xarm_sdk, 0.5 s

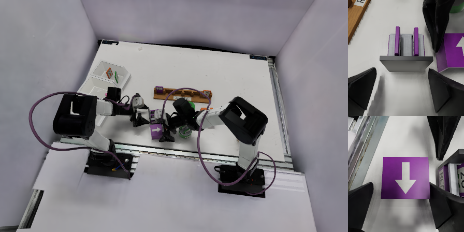R 159 98 30, -25 85 -46, 96 28 0, 83. L 245 174 39, 24 -89 -37, -96 -27 1, 82. Camera -198 5 891, 47 3 -88, 11 -99 2
right.set_servo_cartesian([159.2, 97.7, 30.1, -179.6, -62.5, 106.1])
right.set_gripper_position(846)
left.set_servo_cartesian([245.4, 173.5, 38.7, 178.8, -68.0, -73.5])
left.set_gripper_position(837)

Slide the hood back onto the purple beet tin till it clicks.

right.set_servo_cartesian([164.8, 104.4, 24.9, -179.5, -62.4, 105.5])
right.set_gripper_position(848)
left.set_servo_cartesian([245.2, 161.5, 24.8, 179.4, -67.8, -74.3])
left.set_gripper_position(850)
